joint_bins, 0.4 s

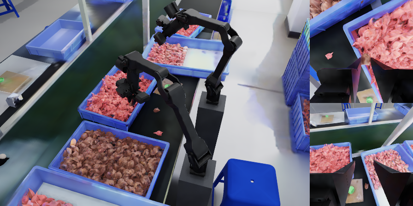R joints -21 76 77 -45 -4 -6, 352 -352 267, 69 -20 -69, -24 -97 4, 46. L joints -32 126 119 -82 -7 -93, 376 23 115, 8 11 -99, 88 -48 2, 19. Camera -9 869 968, 22 -70 -68, -96 -29 -1

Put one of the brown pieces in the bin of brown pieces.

128 128 128 128 128 128 135 194 111 100 145 121 124 0
